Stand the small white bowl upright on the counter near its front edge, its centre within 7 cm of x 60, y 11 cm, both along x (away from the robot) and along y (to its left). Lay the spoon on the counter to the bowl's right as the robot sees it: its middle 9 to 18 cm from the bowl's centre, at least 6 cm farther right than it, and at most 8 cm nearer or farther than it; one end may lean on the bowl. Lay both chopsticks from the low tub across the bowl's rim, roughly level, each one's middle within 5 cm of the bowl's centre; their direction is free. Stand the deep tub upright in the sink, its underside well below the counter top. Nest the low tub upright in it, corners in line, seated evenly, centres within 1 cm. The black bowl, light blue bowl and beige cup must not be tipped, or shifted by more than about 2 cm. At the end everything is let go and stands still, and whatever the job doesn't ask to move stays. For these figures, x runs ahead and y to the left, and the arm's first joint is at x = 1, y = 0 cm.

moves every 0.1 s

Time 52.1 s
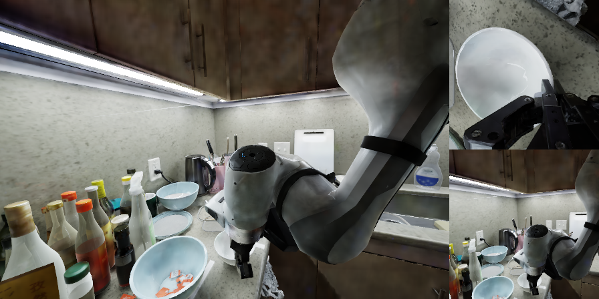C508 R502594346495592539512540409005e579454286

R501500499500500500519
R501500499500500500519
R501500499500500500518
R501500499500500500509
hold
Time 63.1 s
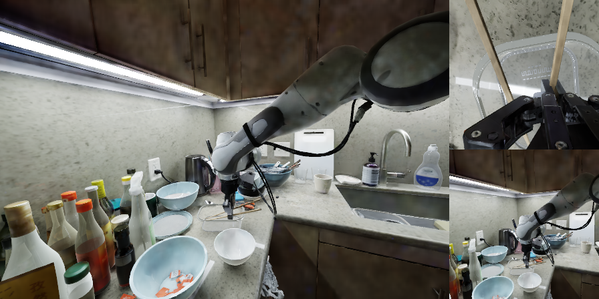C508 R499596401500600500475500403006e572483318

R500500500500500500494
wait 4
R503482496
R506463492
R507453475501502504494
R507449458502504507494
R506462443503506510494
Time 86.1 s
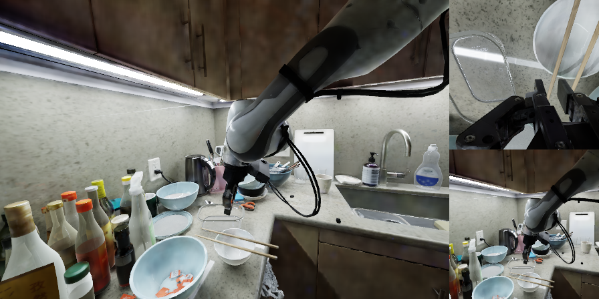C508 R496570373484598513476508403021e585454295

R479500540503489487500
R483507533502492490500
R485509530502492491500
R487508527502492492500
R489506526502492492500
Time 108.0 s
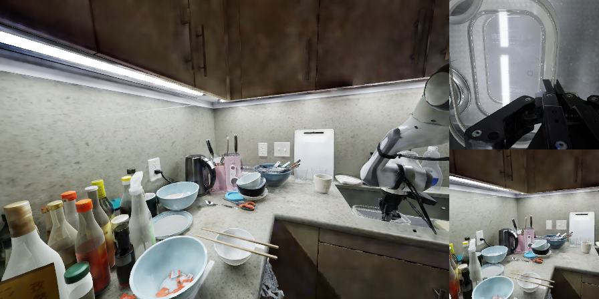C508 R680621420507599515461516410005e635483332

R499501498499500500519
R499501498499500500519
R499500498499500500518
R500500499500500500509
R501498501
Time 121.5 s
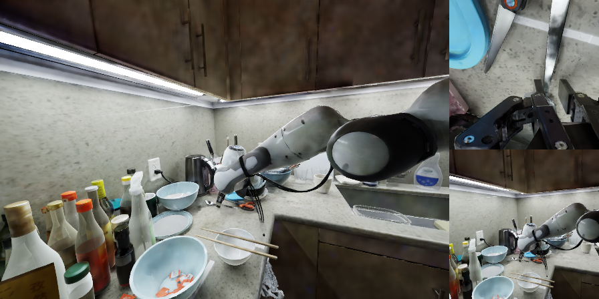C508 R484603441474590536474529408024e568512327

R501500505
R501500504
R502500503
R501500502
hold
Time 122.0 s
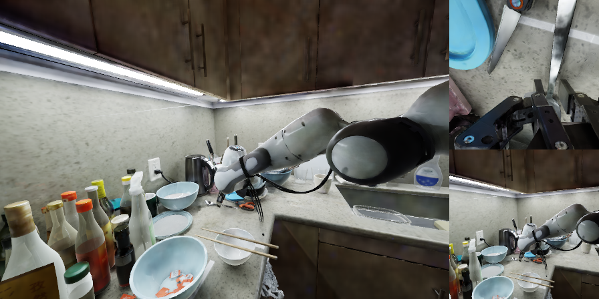C508 R485603443474590536473529408024e568514328

hold
hold
R499500498
R499500498
R499500498
R499500498
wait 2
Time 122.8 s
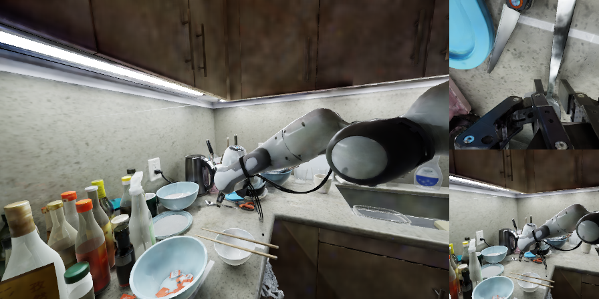C508 R484603442474590536473529408024e568514328

hold
hold
hold
R501500500500500500477
R501500500500500500477
R501500500500500500479
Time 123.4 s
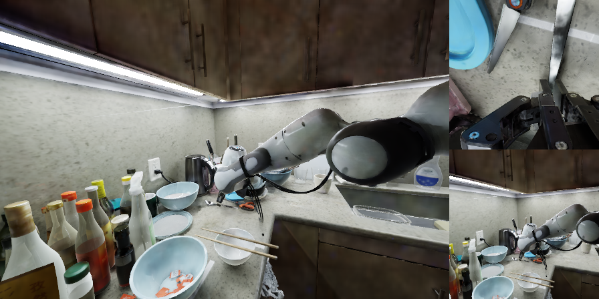C508 R484603442474590536473529408009e568513328

R500500499500500500489
R500500499500500500493
R500500499500500500493
R500500499500500500493
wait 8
R505482494
R510463490
R518458480500492500493
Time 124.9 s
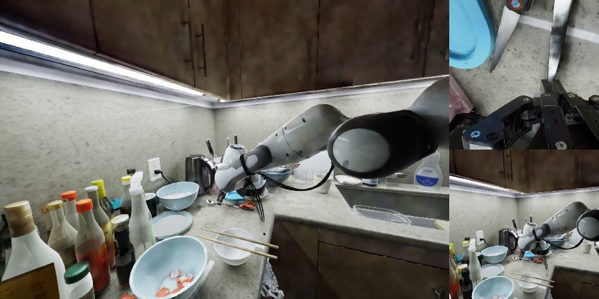C508 R485600442473589536473529408008e570509327

R524458470500484500493
R530471460500479500493
R535482454500477499493
R532490457500480499493
R532493457500480499493
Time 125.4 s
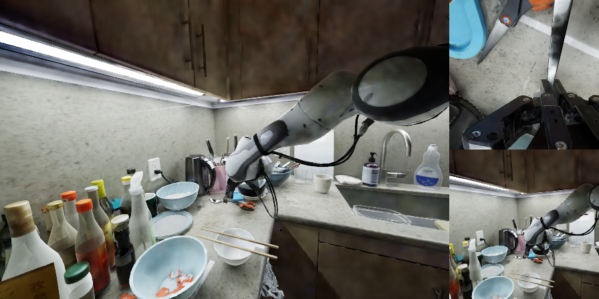C508 R494593430466590528494528404008e579488326

R531493458501480499493
R528492463502481500493
R530491464502481500493
R531490464502480500493
R528490469502482501493
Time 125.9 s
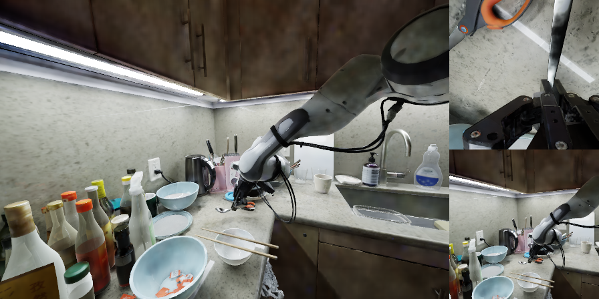C508 R503594414461590518517526405008e590477325

R529489470503482501493
R530489470503481501493
R527489473503483501493
R528490473503481501493
R526491475503480501493
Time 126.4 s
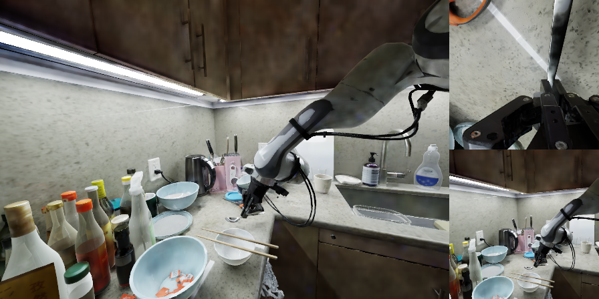C508 R513595400457590508538526411008e602471324

R521491483503483501493
R517496489503488501493
R514500494502492501493
R510502497502494501493
R507499502503496501493
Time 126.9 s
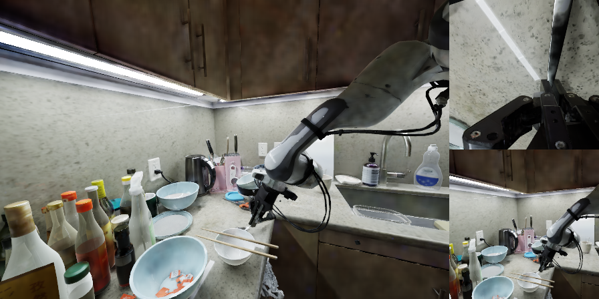C508 R519598391457590502550525417008e608469324

R503499508503498502493
R500498513504499502493
R498499516504500502493
R497500518504500502493
R497502519503500502493
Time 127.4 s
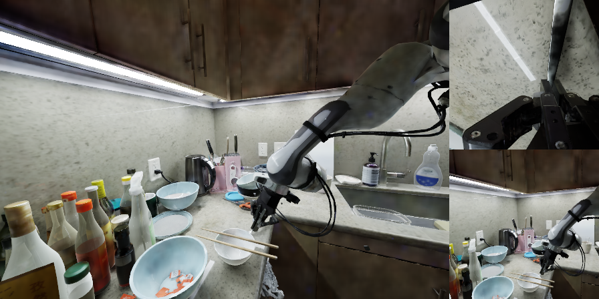C508 R521601388457590501551525418008e609469324

R497504520503500502493
R496504521503500502493
R496502522504500502493
R496499522504500502493
R496498522504500502493
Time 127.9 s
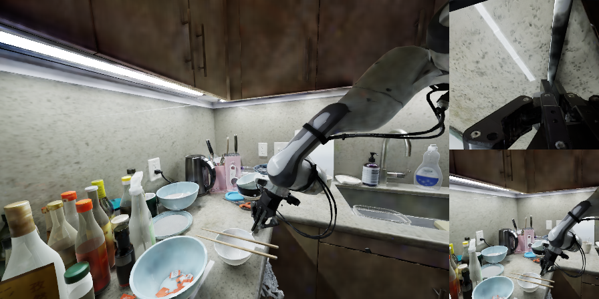C508 R521602388457590501551525418008e609470325

R496498522504500502493
R496498522504500502493
R496498519503500502493
R496499515
R496500509
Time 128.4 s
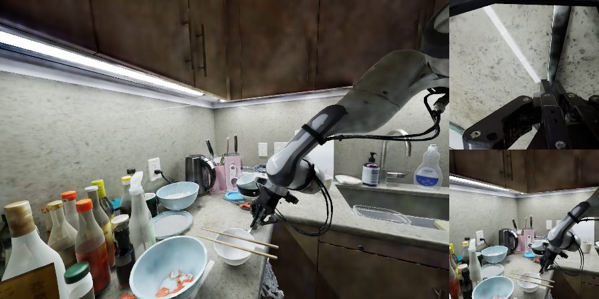C508 R520602393455589504551529419008e609471326

R497500504
hold
hold
R501499498
R502499499
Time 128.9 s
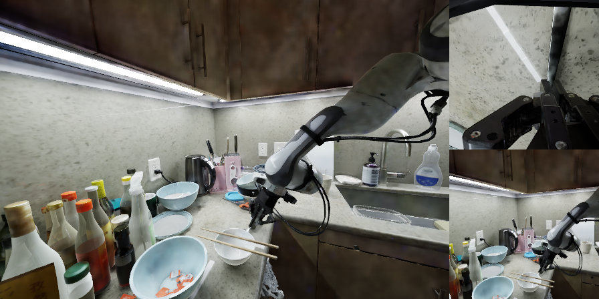C508 R519602393455589504551529419008e609472327

R502499499
R502499499
R502499499
R502499499
R502499499
R502499499
R501499498
R501499498
R501499498
R501499498
R501499498
R501499498
R501499499500501499514
R501498499500501499512
R501498499500501500512
hold
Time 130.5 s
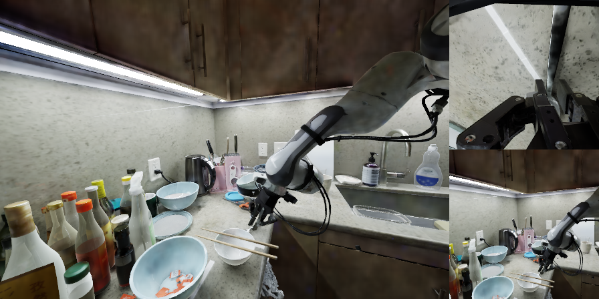C508 R520602393455589504551529419020e609472327

hold
hold
hold
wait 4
R500482501
R500463501
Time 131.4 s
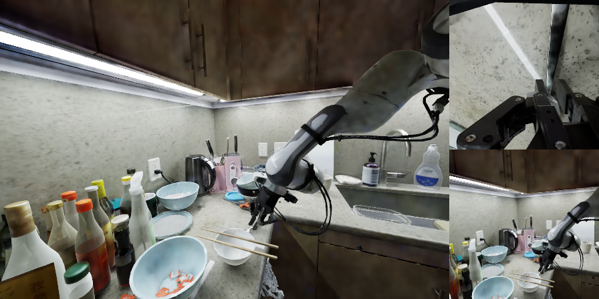C508 R520600394455589505550530419020e609470325

R500446500
R501435496
R502432493497499499540
R503432491497499498540
R504434491497499499540
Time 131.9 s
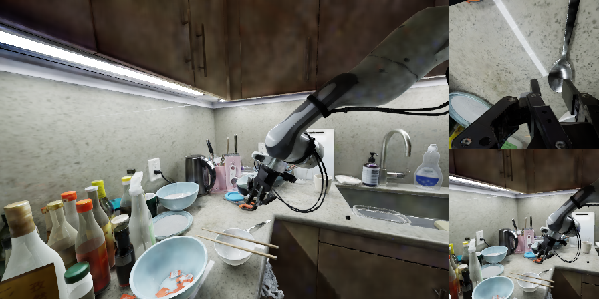C508 R519578395455589506550531419036e611460316

R503435491498499499540
R503454492498499499540
R502473493498499500539
R501488494497499500530
R500497494497499501520
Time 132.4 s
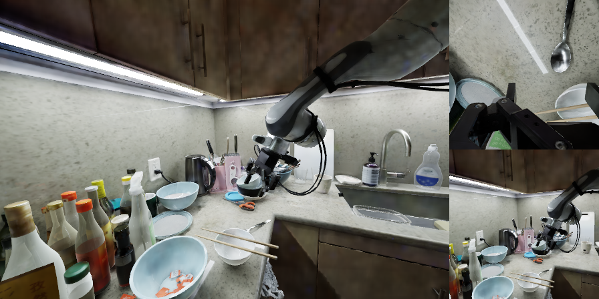C508 R520564394457590507550530419082e611454306

R499499495497499501511
R499499496497499501500
R498497497498499502500
R497497499
R498497500
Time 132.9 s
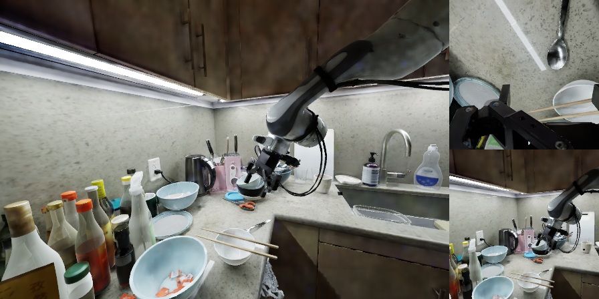C508 R520564393456590505549529418089e611453306

R498499501
R499499501
R499499502
R499500502
R499500502
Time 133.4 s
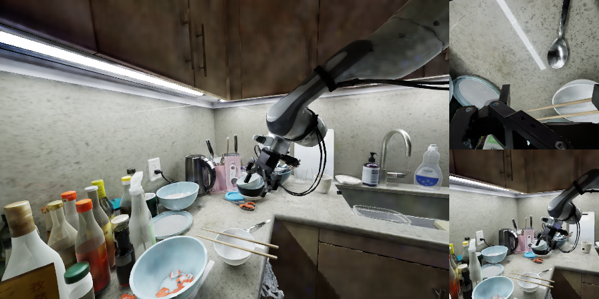C508 R520564393455589504550529419089e611453306

hold
hold
hold
hold
hold
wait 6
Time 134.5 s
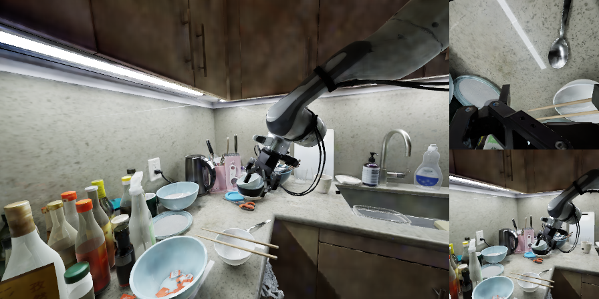C508 R520564393455589504550529419089e611454307

hold
hold
hold
hold
hold
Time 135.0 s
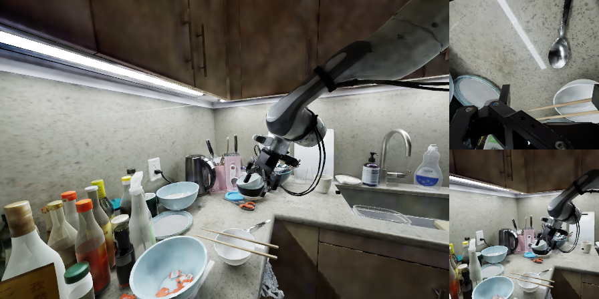C508 R520564393455589504550529419089e611454307

done
